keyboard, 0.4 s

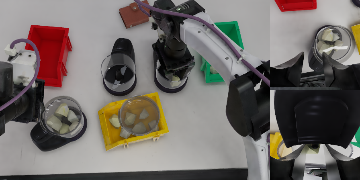R 116 799 354, 0 100 1, 94 0 35, 37. L -252 697 229, 10 81 57, 98 0 -17, 40. Camera 868, 0 93 36, 100 0 0

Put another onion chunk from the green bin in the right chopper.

R> d20 r61 w10 i5 q12 j3 z20
